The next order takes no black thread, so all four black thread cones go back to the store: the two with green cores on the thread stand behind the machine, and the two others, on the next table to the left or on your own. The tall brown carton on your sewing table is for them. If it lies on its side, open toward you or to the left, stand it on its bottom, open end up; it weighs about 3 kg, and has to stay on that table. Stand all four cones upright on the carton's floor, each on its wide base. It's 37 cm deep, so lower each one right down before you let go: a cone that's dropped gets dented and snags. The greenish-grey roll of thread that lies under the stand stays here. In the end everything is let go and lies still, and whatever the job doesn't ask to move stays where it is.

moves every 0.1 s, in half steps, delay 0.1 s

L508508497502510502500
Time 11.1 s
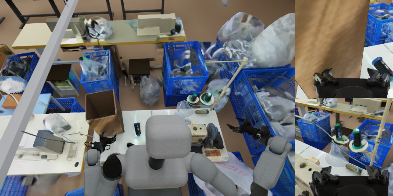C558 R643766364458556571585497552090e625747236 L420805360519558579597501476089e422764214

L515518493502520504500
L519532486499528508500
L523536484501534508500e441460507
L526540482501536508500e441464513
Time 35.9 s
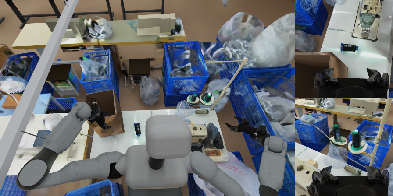C558 R642768366460555573586496550090e627725231 L430761361535592519524511404086e379673264

R480520522504506502500 L540546477504480482500
R476520520504504502500 L543548470501482484500
R476518524504506502500 L536552483503482484500
R471522532504508502500 L535562495504480480500
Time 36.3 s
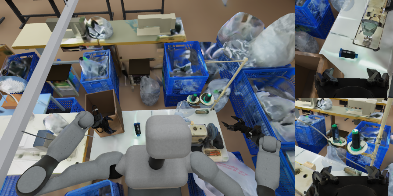C558 R639772371462553576588496547090e626726230 L436769358541587528538511408086e379677258

R470522527504506502500 L533560493502484482500e492512505
R470520527504504502500 L530558497502484482500e489512513
R469518531504506502500 L530566503502480480500
R467518531504506502500 L530564501502482482500
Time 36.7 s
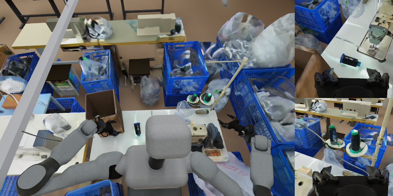C558 R634776377466550580591495541090e626729231 L442780360547580538552510415086e376681259

R463518533502504502500 L530564499502482482500
R463518535502504502500 L532566503502480480500
R463516533502504502500 L530562499502482482500
R461516533502504504500 L528560498504480482500
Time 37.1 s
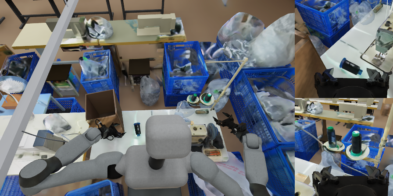C558 R628779384470548582593495537090e627731232 L447793362550572548565505424086e372688265

R459516537502506504500 L530566501504478482500
R463514531 L529558494501482484500
R457512532500502502500 L526556496503480484500
R458512541500506502500 L528564502505474484500
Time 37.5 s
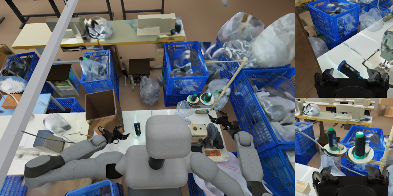C558 R622782390473547584594496532090e629733236 L452804364550564559576501435086e368699272

R459508533 L525552494501482486500
R457508532500500502500 L525550492503480486500
R454510542500504500500 L526560502507470487500
R459506529 L527548490501482488500
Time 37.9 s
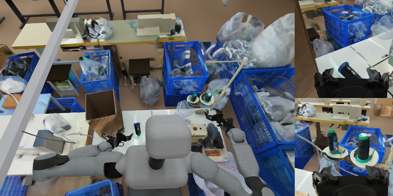C558 R615784398476547585596497528090e632735241 L456814366544555571586496449086e365714279

R455506530498500502500 L523544492503480490500
R456510542498506502500 L524552500509468489500
R440504547498502502500 L539560487507468485500
R444500541496500502500 L529554488505470488500
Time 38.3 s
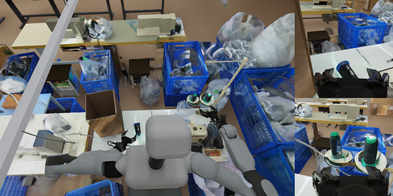C558 R608786405479547586597498525090e636735249 L462823366533547582594491467086e366735284

R459498529 L519538490503480492500e525582490
R468498521 L517532491503484492500e527572484
R474502518498500500500 L512530497505480494500
R476500518 L516528495505482494500
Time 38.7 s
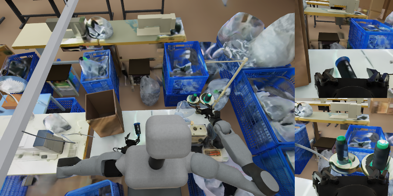C558 R601786411480549585597498524090e640734258 L466831365521541589598486484086e372755283

R477500516498500502500 L515522493503486494500
R485500509 L507516493500492498500
R487500507 L506512495500494498500
R489502507 L506512497502494498500
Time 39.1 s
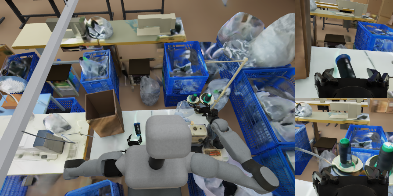C558 R598786413480549585597499523090e642733262 L468834365515539591598484491086e377764282

R489500509 L506512495502494498500
R489500509 L505512494500494498500
R489500509 L506512495500494498500
R489500509498502500500 L506510497500494498500
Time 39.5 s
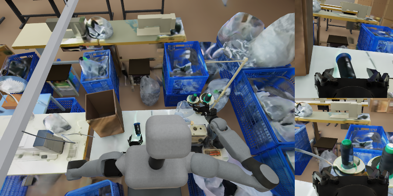C558 R596786415480549585597499523090e642732265 L469835365511537592598483495086e379767282

R493500507 L504508496
R492500501 L502504498
hold
hold
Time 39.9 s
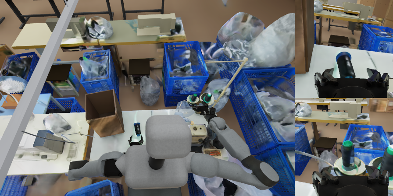C558 R595785416481550585597499523090e643731267 L469837365510537592598483496086e381770282

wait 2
R497512516 L501514512504496498500
R493522534 L502528528508490499500
R492526543 L499536536508490501495
R490526543 L499536538510490503495
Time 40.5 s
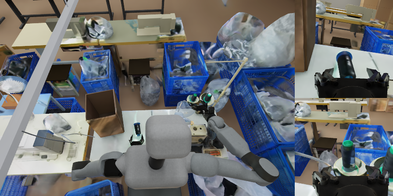C558 R594788420481550585598500522090e644729273 L470840368506534594598482500086e385775282

R490526543 L497534540510490503492e541544493
R490528543 L497536538508490501494e543542490
R491530539 L495536534508490501493
R491530537 L497536532508490501495
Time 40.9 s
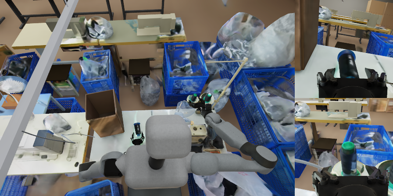C558 R593792428481549585598500522090e646723286 L470847376499527596598482506077e393783281

R494520522498498498460 L496522520504494502460
R497510506498498498460 L495506510502498502460
R500504500500500500460 L498498504502500500460
R502504500500500500460 L500498502502500500460
